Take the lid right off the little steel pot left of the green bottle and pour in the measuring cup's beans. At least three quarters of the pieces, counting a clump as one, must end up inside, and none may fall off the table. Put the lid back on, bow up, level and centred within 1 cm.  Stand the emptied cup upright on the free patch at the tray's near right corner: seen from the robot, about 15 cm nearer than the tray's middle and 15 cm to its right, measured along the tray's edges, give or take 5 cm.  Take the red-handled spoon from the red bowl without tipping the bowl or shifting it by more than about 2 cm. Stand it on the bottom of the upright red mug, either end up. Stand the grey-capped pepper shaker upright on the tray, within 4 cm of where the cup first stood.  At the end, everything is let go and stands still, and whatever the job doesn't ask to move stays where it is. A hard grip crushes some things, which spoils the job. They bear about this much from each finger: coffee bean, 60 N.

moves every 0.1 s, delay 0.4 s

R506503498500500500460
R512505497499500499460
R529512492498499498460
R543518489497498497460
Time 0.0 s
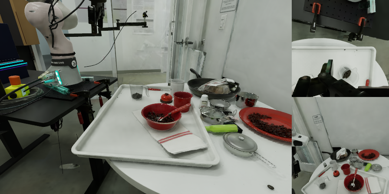C524 R446503421483594530505470595083e355410453

R561525485497497497467
R574530482497497497475
R583534478497497497484
R587536476497496497492
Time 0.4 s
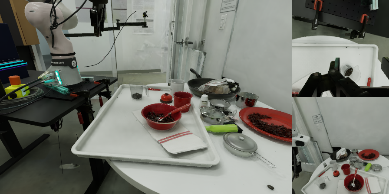C524 R449505419485595528505472596059e358409452

R589537475496496497500
R590538475496496497500
R590537475496496497500
R590537475496496497500
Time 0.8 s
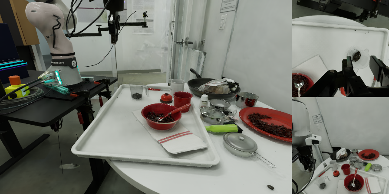C524 R467513415490597523501477597030e374405447

R591538475496496496500
R591538475496496496500
R591539475496496496500
R592539475496496495500
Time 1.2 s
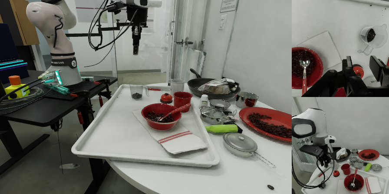C524 R490524408493598518498482598030e399405442

R592539475496497495500
R593539475496497495500
R593539474496497495500
R593539473496496494500
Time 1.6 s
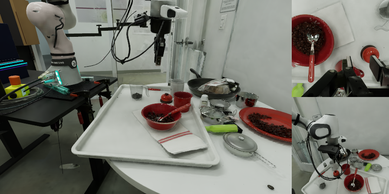C524 R514534401497599513494487599030e422413439

R591539473496496494500
R589539474496497494500
R580534477497497495500
R571530480498498495500
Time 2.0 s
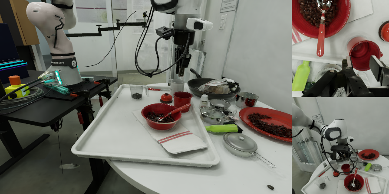C524 R537545395501600507491493599030e440426436

R554522485499499497500
R541515488
R526508492
R517503496
